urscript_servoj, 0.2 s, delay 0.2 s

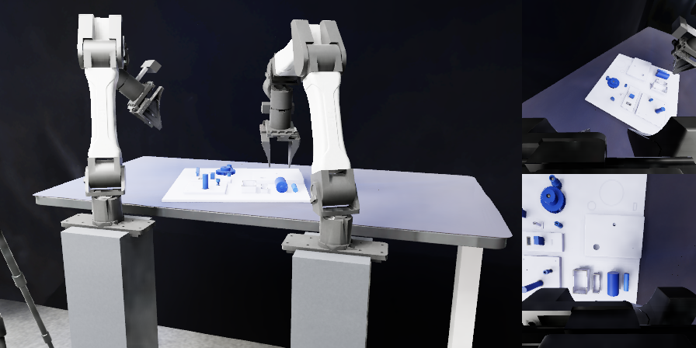R joints 29 112 93 -57 2 10, 340 -60 88, 25 10 -96, 32 -95 -2, 50. L joints 26 103 93 -61 47 63, 388 334 171, 53 -55 -65, -71 -70 2, 73. Camera -881 -338 343, 94 25 -22, 26 -97 0
servoj([0.5048, 1.9467, 1.6308, -0.9895, 0.0308, 0.1786]) # right
rq_move(82) # right
servoj([0.4582, 1.7992, 1.6308, -1.0650, 0.8154, 1.0981]) # left
rq_move(4) # left

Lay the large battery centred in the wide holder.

servoj([0.4933, 1.9914, 1.6065, -0.9390, 0.0366, 0.1817]) # right
rq_move(79) # right
rq_move(0) # left
